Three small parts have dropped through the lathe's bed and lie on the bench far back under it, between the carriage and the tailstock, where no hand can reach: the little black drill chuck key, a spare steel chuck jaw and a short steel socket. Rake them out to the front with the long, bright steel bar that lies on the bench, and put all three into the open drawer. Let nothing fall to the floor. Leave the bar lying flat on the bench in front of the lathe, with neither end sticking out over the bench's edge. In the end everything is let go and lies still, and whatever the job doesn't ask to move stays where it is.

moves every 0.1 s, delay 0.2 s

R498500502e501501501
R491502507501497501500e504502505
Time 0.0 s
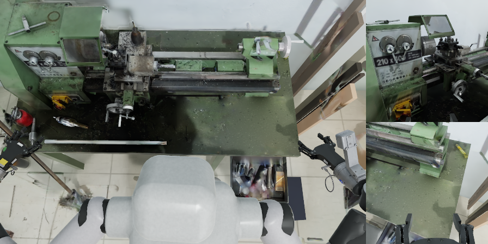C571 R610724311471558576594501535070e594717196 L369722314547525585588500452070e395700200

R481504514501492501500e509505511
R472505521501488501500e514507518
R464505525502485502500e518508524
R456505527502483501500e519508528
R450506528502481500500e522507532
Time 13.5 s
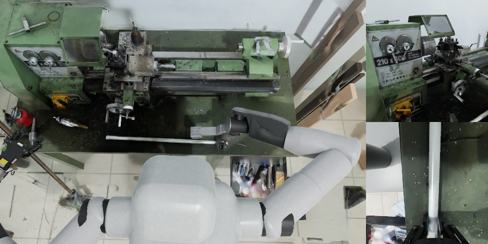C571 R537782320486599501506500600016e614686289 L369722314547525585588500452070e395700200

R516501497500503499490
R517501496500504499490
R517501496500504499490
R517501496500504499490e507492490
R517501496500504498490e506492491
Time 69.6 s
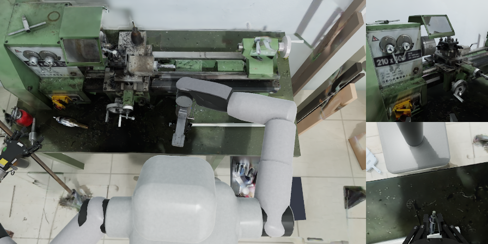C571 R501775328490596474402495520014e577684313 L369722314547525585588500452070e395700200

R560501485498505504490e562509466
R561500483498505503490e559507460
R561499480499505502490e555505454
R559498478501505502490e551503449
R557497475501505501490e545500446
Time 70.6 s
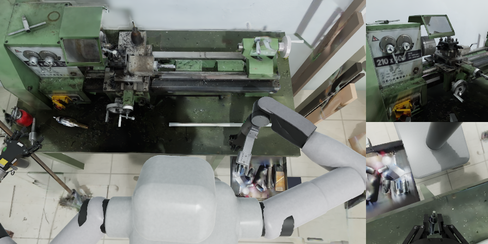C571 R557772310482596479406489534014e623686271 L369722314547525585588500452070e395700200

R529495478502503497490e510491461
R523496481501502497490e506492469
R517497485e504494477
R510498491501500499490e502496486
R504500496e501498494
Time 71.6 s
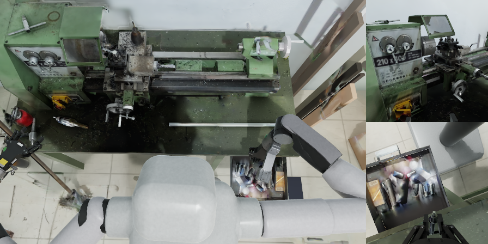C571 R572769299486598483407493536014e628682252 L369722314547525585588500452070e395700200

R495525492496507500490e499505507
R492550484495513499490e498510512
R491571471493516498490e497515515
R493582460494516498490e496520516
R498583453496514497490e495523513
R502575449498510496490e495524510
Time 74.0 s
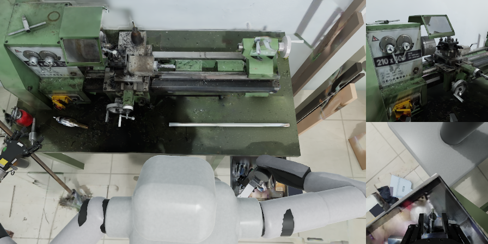C571 R569817276486598484424500565030e626694259 L369722314547525585588500452070e395700200

R501497502
R501499502
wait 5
R506483506499501500500e503490493
R517445518e508469473
R524415527e508455455
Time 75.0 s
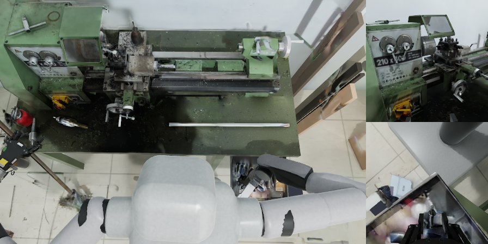C571 R569813276486597483424501565030e627690255 L369722314547525585588500452070e395700200

R521426523504500499500e504462457
R511464512504499499500e501482477
R502491504
hold
hold
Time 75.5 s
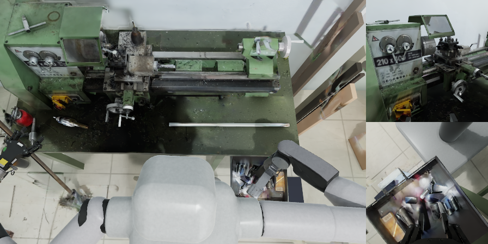C571 R577787283487598484424500565030e628678243 L369722314547525585588500452070e395700200

hold
hold
hold
hold
hold
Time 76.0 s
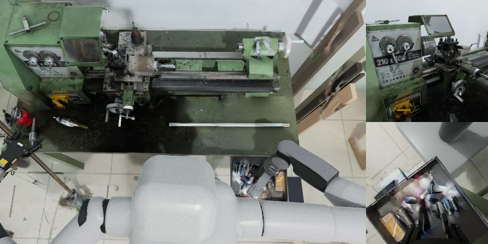C571 R577787283487598484424500565030e628678243 L369722314547525585588500452070e395700200

hold
hold
hold
hold
hold
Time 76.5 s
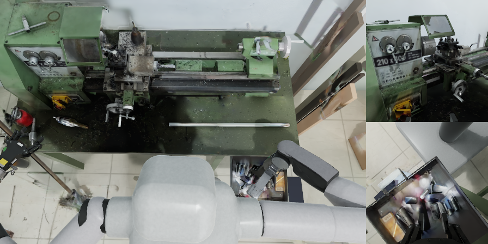C571 R577788283487598484424500565030e628678243 L369722314547525585588500452070e395700200

hold
hold
hold
hold
hold
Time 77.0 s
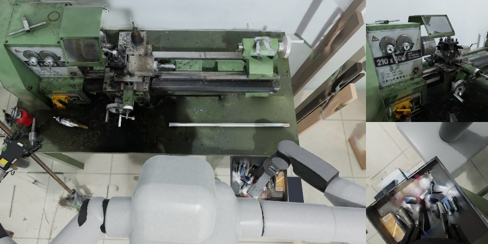C571 R577788283487598484424500565030e628678243 L369722314547525585588500452070e395700200

done
